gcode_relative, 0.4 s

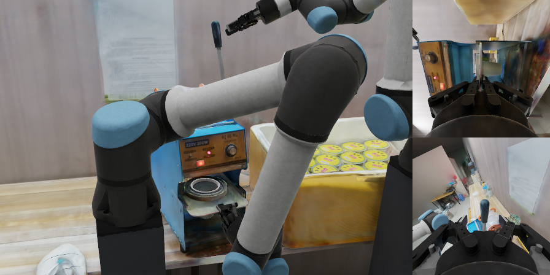R 451 18 621, 11 90 -42, 91 -26 -31, 79. L 163 125 165, 99 12 1, 1 0 -100, 6. Camera -876 458 846, 89 -25 -39, -27 -96 0

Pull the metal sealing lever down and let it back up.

T1 G91 G1 X-1.2 Y-5.3 Z2.5 A0.0 B0.1 C-0.2 S84.9
T2 G91 G1 X-59.5 Y-7.5 Z-0.1 A0.0 B0.0 C0.0 S0.0
